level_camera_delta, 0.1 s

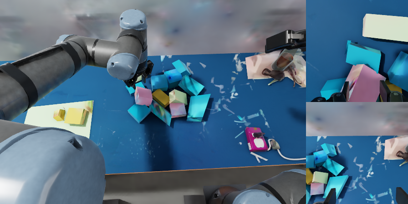R 331 349 326, 0 87 48, 100 -2 4, 88. L -55 665 421, -1 100 -4, 79 3 62, 50. Camera 774, 1 89 45, 100 -1 0

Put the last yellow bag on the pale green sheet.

L578506489505485501499
